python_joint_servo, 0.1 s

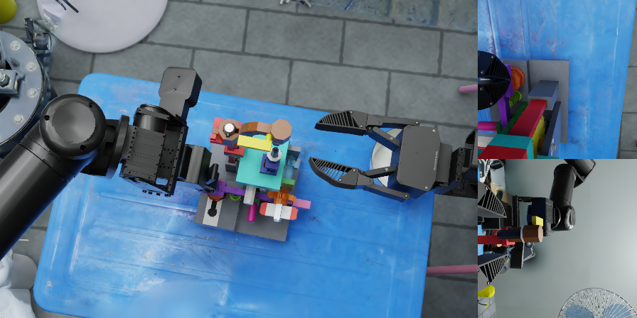R joints -13 -55 51 -91 -47 -31 48, 359 -99 295, 18 98 -1, 98 -18 0, 42. L joints -31 26 -48 -81 112 63 57, 344 52 79, -5 -29 -96, -17 -94 29, 0. Camera 172 0 1089, 21 0 -98, 1 -100 0
right.servo_j([-0.227, -0.961, 0.882, -1.596, -0.813, -0.543, 0.830])
right.gripper.move(0.042)
left.servo_j([-0.543, 0.453, -0.835, -1.411, 1.953, 1.108, 1.003])
left.gripper.move(0.000)

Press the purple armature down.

right.servo_j([-0.209, -0.987, 0.875, -1.586, -0.833, -0.567, 0.850])
left.servo_j([-0.540, 0.452, -0.839, -1.407, 1.947, 1.105, 1.007])
